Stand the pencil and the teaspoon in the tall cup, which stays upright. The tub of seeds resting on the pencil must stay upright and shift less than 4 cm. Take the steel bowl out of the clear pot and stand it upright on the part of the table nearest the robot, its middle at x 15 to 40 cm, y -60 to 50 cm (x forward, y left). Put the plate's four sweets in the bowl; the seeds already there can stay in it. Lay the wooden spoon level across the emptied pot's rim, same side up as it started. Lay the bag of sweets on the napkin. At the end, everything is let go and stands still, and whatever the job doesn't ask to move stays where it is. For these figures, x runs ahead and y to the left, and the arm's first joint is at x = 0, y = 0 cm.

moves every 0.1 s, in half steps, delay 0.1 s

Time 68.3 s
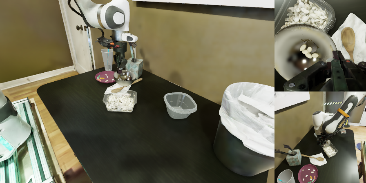C535 R478591427500599490447509584004e424454356

R439470561505508493497
R457470557507506492497
R451470560507506492497
R450472561507508492497
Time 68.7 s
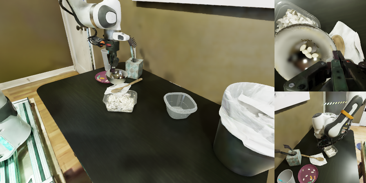C535 R468591431500599489451510586004e420453357

R438474564505508493497
R456472560505506493497
R451474562506506495497
R446474562506508495497
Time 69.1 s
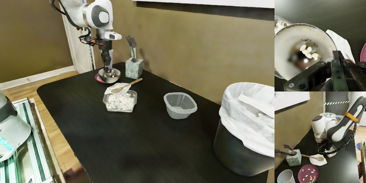C535 R457592435501599488455511588004e417453358

R437478567506510495497
R451476560506506495497
R448478562506506495497
R445482565506508495497
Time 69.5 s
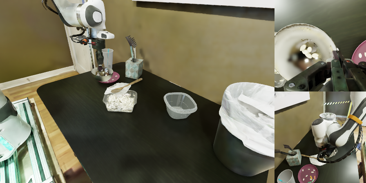C535 R447593439502599487459512590004e414453360

R434486570506510495497
R450484565504506496497
R446490567504506496497
R443494570504508496497
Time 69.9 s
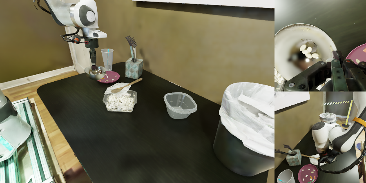C535 R437593442502599487464513592004e411453362

R433496576505510497497
R449494572505506497497
R446494580505506497497
R442494585505508497497
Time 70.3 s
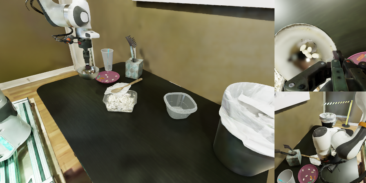C535 R426595445503599486468514594004e409454364

R431496590505510497497
R445494583504506498497
R443500584504508498497
R442506585504510498497
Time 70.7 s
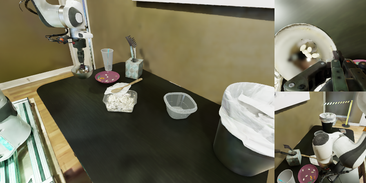C535 R417596449503599486472514595004e407455367

R432512587504510498497
R446508580504508498497
R451524580504506500497
R458538581506506499497
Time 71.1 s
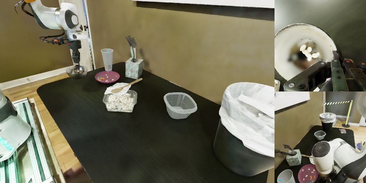C535 R408599454503599486477515596004e404458371

R457552584508506498497
R465544582508504498497
R475548575508502498497
R488544571508500498497
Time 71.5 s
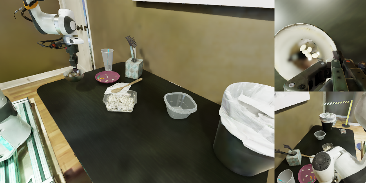C535 R400608457503599485481515597004e403464378

R497540566508500498497
R500536563508498498497
R502528562508498498497
R502520562508498498497
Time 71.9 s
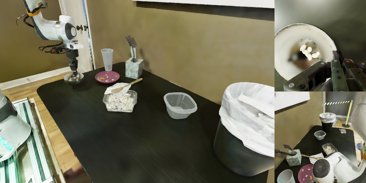C535 R399615458503599485481515597004e403468382

R499514561508500498497
R499512561508500498497
R501506560508498498497
R502500553506498499497
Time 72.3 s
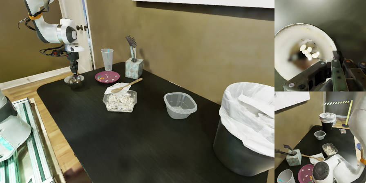C535 R398619458502599485481515597004e403471384

R503494546504498498497
R502490544
R502488544
R503488546
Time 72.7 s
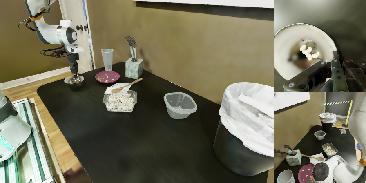C535 R398620458502599485481515597004e403472385

R503488546
R503488546
R503488546
R503490541
R501492533
R502494521
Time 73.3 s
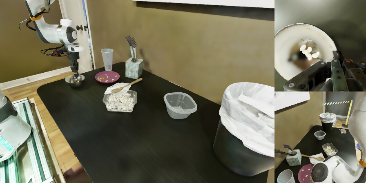C535 R398619461503599486481514597004e402472385

R502496513
R502498504
hold
hold
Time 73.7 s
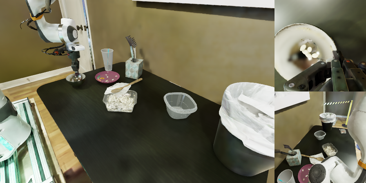C535 R399619464504599487481514597004e402473386

R498500496
R498498496
hold
hold
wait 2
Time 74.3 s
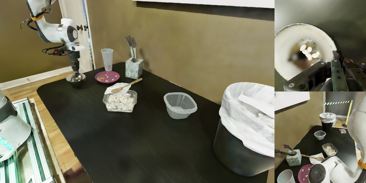C535 R399619464504599487480514597004e402473386

hold
R498498496498502501522
R498498496498500501522
R499498498498500501519
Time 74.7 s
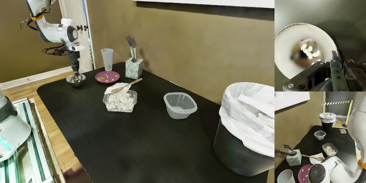C535 R399619464503599486480514597011e402473386

R500498500500500500509
hold
hold
R501468502
R501438502
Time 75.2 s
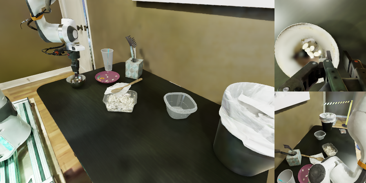C535 R399619463503599486480514597026e402473386

R517416507503504501500
R535406512507508501500
R559440515509510500500
R579480515507510501500
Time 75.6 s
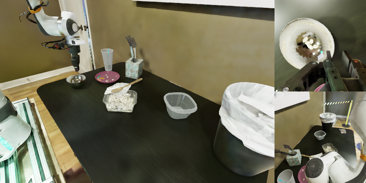C535 R401608467503599488483512598026e402469382

R591516513507508501500
R572528511505506502500
R570536524508506503500
R571542534510506502500
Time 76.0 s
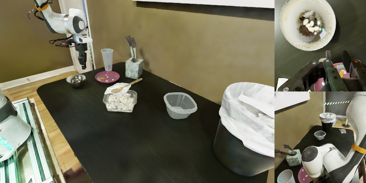C535 R413606467502599490487511599026e406468381

R579546543512506501500
R564542540509506500500
R570542541510506502500
R573544544510506502500
